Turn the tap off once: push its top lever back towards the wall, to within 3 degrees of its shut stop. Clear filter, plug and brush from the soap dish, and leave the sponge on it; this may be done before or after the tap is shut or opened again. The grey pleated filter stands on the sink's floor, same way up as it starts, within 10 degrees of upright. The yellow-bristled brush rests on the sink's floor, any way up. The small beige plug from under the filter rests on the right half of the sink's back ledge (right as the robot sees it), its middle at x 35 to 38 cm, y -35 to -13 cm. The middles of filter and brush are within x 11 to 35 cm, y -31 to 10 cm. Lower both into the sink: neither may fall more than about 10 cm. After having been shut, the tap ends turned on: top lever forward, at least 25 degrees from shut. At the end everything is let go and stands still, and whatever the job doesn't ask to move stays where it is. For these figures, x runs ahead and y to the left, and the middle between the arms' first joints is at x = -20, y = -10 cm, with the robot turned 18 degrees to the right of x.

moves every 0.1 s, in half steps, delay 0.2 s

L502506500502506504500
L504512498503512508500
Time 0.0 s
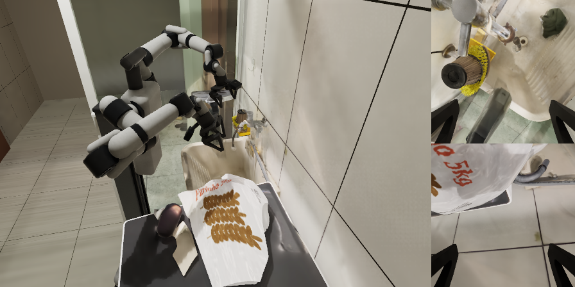C535 R509641448555584494510500599089e421618393 L517640534528596496429518432090e447575585

L502514496501512508500
L500518498501512508500e508500495
L500516498503514510500e507498493
L502512498503512508500
L504510498503512508500
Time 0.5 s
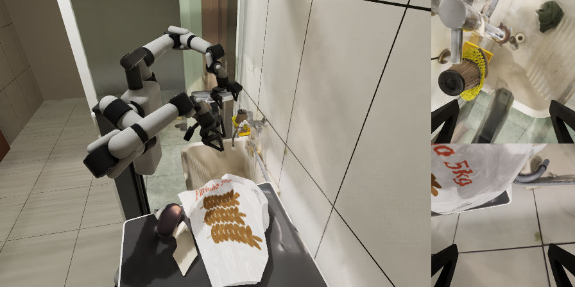C535 R509641448555584494510500599089e421618393 L518642533523597495422515440090e450577585

L504516500503512508500
L500516496501512508500e505498493
L498516496501512510500e501492490
L504512498503514508500
L508508497503512506500
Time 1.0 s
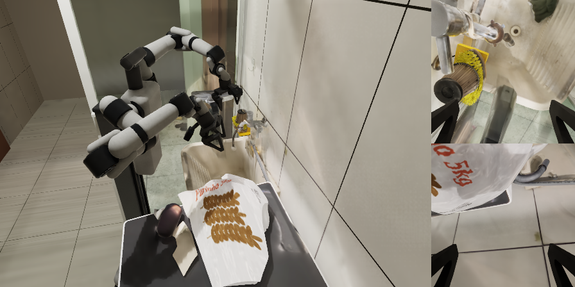C535 R509641448555584494510500599089e421618393 L518646533516599496415512449090e453577583

L502514498501512508500
L504516498501514508500
L502514500503510508500e501490486
L504512500503510508500e500488484
L508508497503514506500
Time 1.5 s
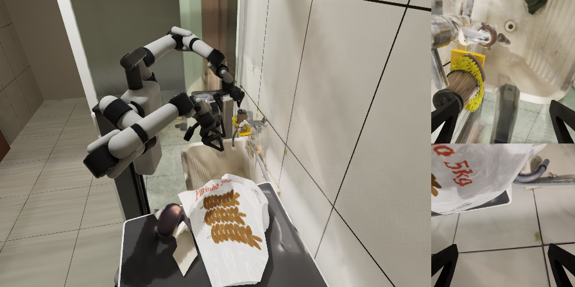C535 R509641448555584494510500599089e421618393 L519648533509600497409507460090e454577581

L506508497502514504500
L504514500501512508500
L508512499501512508500
L508510501503510506500
L506510501502512504500
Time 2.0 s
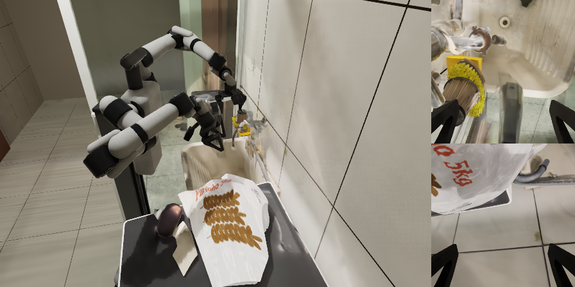C535 R509641448555584494510500599089e421618393 L521651532504600499404503471090e455575578

L510508501500512504500
L510506503500508504500
L510506503500506502500
L512506503500508502500
L512506503500508502500
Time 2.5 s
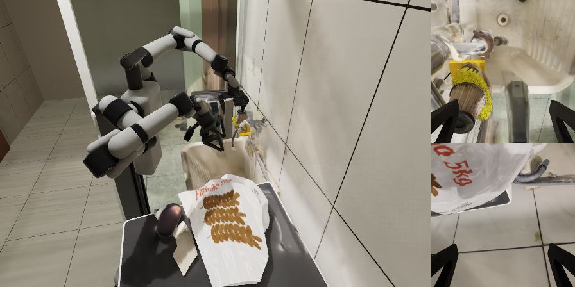C535 R509641448555584494510500599089e421618393 L523652532501600500402501479090e456575577

L512506503500506500500
L512506503498508500500
L511506505498506502500
L511508507
L511508507500502502500
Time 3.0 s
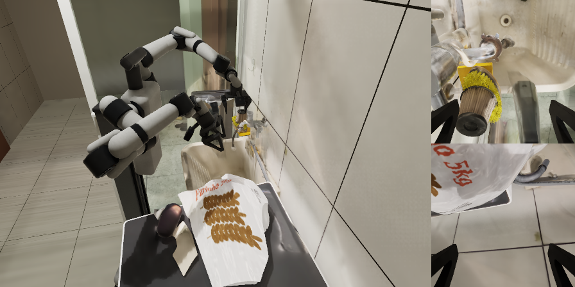C535 R509641448555584494510500599089e421618393 L526652532502600500401502487089e457575576

L507506505
L506506503
L511506505
L515506505
L500500500
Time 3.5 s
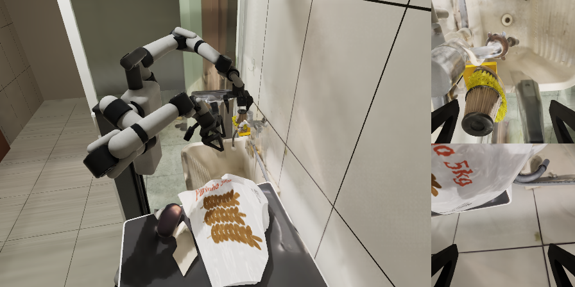C535 R509641448555584494510500599089e421618393 L528652533501600500401501488089e458576576

L500500500
hold
hold
L486484505500508500484
L471466507502518500484
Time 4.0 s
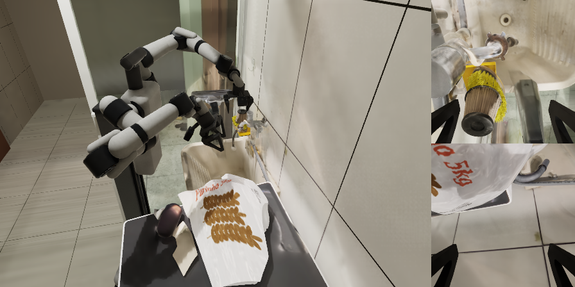C535 R509641448555584494510500599089e421618393 L528652533500600500401500488088e457575576

L469450515506528501492
L480446522508532499500
L483448526508534499500
L480450524506536501500
L488470517504520500500
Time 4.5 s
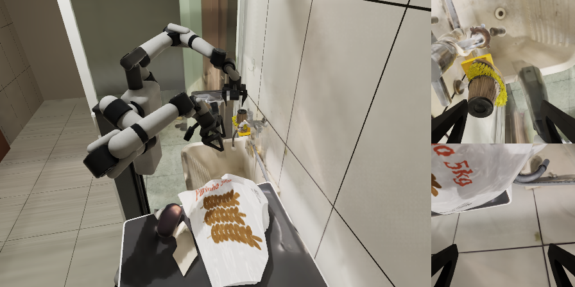C535 R509641448555584494510500599089e421618393 L523643534501600505401500511072e450572578

L495492511
L496502504
L496504504
L496504504
L496504504
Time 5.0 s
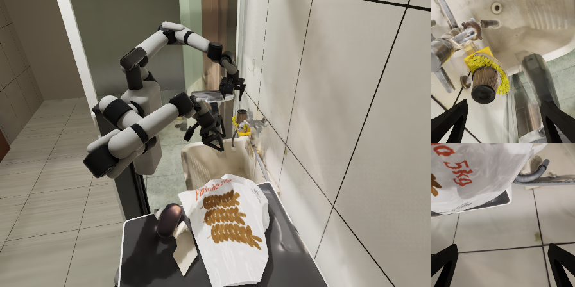C535 R509641448555584494510500599089e421618393 L522637536502600507403500524072e444570580

L498502504
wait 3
L504502502500502500500e502500500
L515500505503506494500e502500500
L531500509505514485500e502500498
L547498511508522479500e502500498
L558496514509528475500e502500496
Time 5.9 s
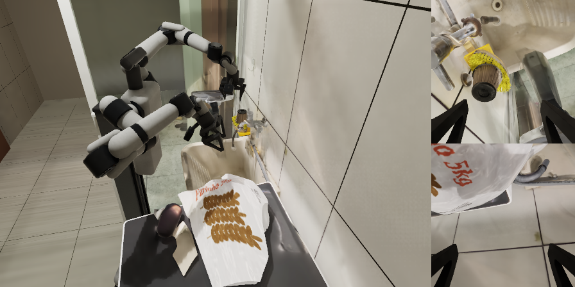C535 R509641448555584494510500599089e421618393 L523638538505600509403502526072e444570580

L564492512511536471500e500498496
L561492510513542470500e500498496
L559492504515546472500e499498494
L550494501515550474500e499498494
L538500498516552478500e499498494
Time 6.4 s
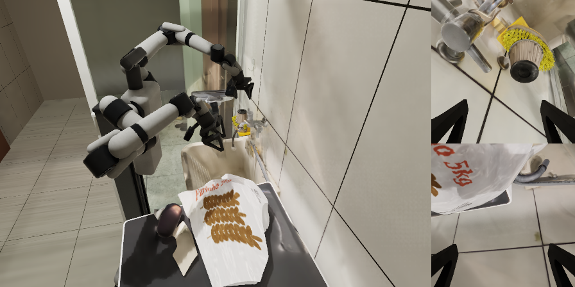C535 R509641448555584494510500599089e421618393 L537638542530594513418519554072e444571580

L526506499516554484500e499498494
L514512501515554490500e499498494
L498520504516552498500e499498494
L485524510514550503500e499496494
L475526515513546507500e497496494
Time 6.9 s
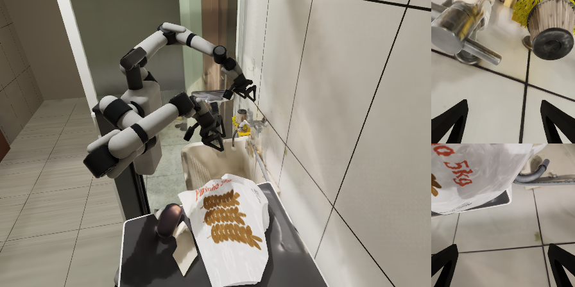C535 R509641448555584494510500599089e421618393 L543641544548587507455518587072e443570579

L470526521513540513500e500498496
L466524522514534515500e502498496
L466524524510528515500e499498494
L466522522507522513500e500498496
L478510516507514509500e500498496
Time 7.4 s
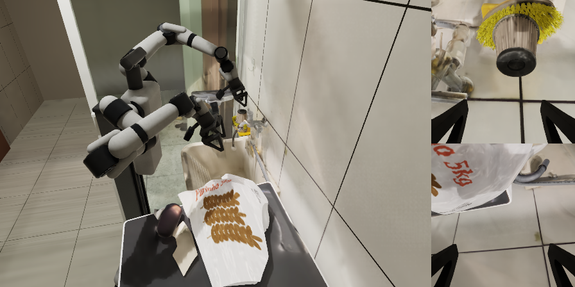C535 R509641448555584494510500599089e421618393 L535649550540591501488504599072e443570578

L486500505503508506500e500498496
L496498502e502498496
hold
L502496496
L504494496
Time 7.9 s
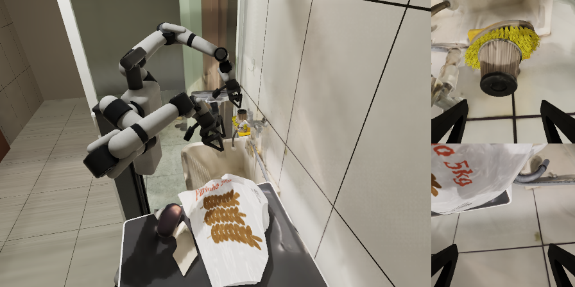C535 R509641448555584494510500599089e421618393 L531652553535594502496500600072e442570578

L504494496
L502496496
L500498496
hold
hold
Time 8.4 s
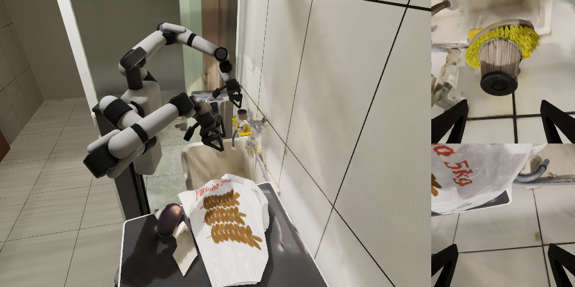C535 R509641448555584494510500599089e421618393 L531651553535594502497500600072e443570578

hold
L510522497500502502500
L520546496500504502500
L520558500
L518554498
L516544500
L516542502
L508526501500502500495
